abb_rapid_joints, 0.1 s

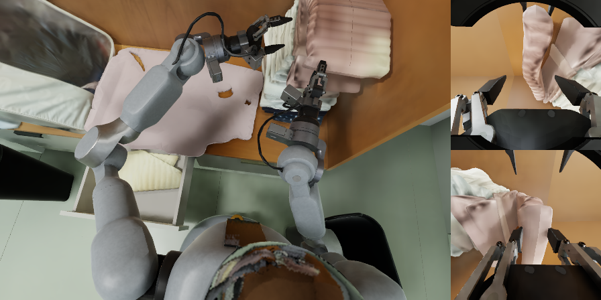R joints -50 82 4 129 -110 -30 -51, 558 -153 750, 98 -17 8, -8 1 100, 45. L joints 0 -56 23 -81 23 -36 10, 639 -57 766, 35 -93 6, 6 -4 -100, 98. Camera 111 51 1280, 30 4 -95, 13 -99 0
T_ROB_R: MoveAbsJ [-50.2,82.2,3.8,129.2,-110.2,-29.7,-50.7], vmax, fine, tool0;
T_ROB_R: g_MoveTo 45.0;
T_ROB_L: MoveAbsJ [0.4,-56.2,23.2,-81.0,22.7,-36.2,10.4], vmax, fine, tool0;
T_ROB_L: g_MoveTo 98.0;

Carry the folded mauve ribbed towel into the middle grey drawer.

T_ROB_R: MoveAbsJ [-49.6,82.0,3.5,129.3,-110.4,-29.9,-51.4], vmax, fine, tool0;
T_ROB_R: g_MoveTo 0.0;
T_ROB_L: MoveAbsJ [0.0,-56.8,23.4,-80.1,22.8,-36.3,10.4], vmax, fine, tool0;
